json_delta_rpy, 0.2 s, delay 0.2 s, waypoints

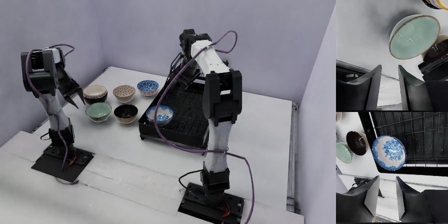R 281 -64 252, 34 32 -88, -21 -89 -41, 29. L 202 370 121, 23 -20 -95, 76 -57 30, 30. Camera -584 -359 820, 75 29 -60, 36 -93 0

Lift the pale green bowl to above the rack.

{"right": {"position": {"x": 0.5, "y": 0.3, "z": 0.3}, "rotation": {"roll": -0.4, "pitch": 0.1, "yaw": 0.1}, "grip": 0.35}, "left": {"position": {"x": -1.5, "y": -3.5, "z": -10.4}, "rotation": {"roll": -0.4, "pitch": -2.2, "yaw": -2.7}}}
